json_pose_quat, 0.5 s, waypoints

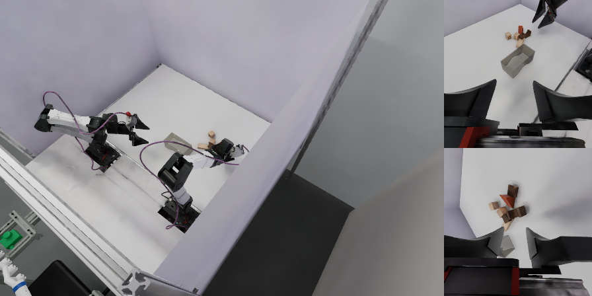R 357 -270 84, 63 25 -73, -42 -68 -60, 54. L 180 89 156, 65 -71 -26, -73 -68 1, 90. Camera -210 -711 1301, 42 31 -85, 59 -81 0
{"right": {"position": [0.357, -0.270, 0.084], "rotation": [0.242, -0.875, 0.317, -0.275], "gripper": 0.054}, "left": {"position": [0.180, 0.089, 0.156], "rotation": [0.246, 0.730, -0.316, 0.554], "gripper": 0.090}}

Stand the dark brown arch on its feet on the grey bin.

{"right": {"position": [0.367, -0.260, 0.086], "rotation": [0.178, -0.778, 0.602, -0.033]}, "left": {"position": [0.180, 0.089, 0.157], "gripper": 0.091}}
